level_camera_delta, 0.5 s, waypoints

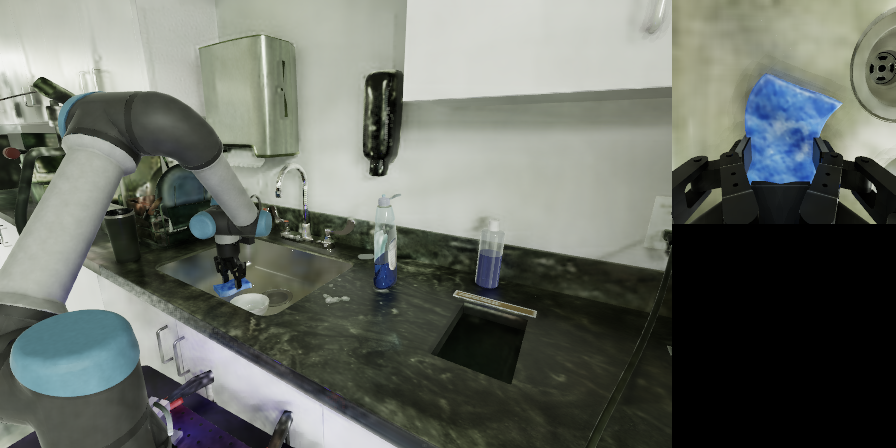R -364 509 1032, 0 100 0, 85 0 -53, 51. Camera 410, 0 28 96, 100 1 0

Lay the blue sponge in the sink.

R494506500500500500460
